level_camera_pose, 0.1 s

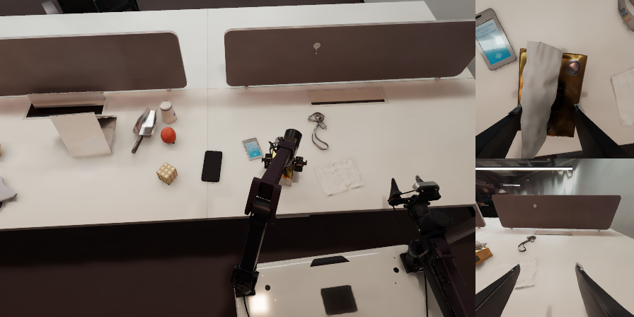R 598 975 509, -10 2 99, 100 1 10, 88. L 177 1077 628, 5 95 29, 99 -1 -12, 76. Camera 1149, 0 85 53, 100 0 0
R649744377490502599600501510088 L544769407505595529599499488076

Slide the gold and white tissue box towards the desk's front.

L542773401501598520600500491076
